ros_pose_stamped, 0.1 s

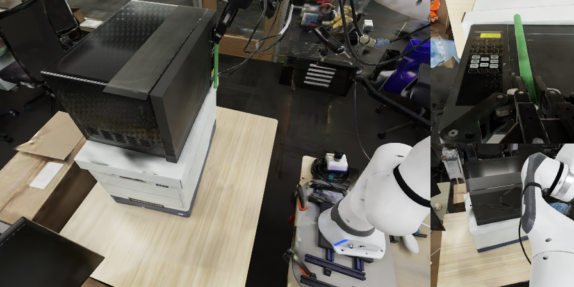R 547 -241 525, 42 2 -91, -6 100 0, 15. Camera 345 390 863, 19 -58 -79, -95 -32 0
pose: {position: {x: 0.5475, y: -0.2408, z: 0.5252}, orientation: {x: -0.027, y: 0.976, z: 0.005, w: 0.217}}
gripper: {position: 0.0146}

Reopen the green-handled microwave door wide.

pose: {position: {x: 0.5175, y: -0.2358, z: 0.5254}, orientation: {x: 0.019, y: 0.976, z: -0.005, w: 0.217}}
gripper: {position: 0.0000}
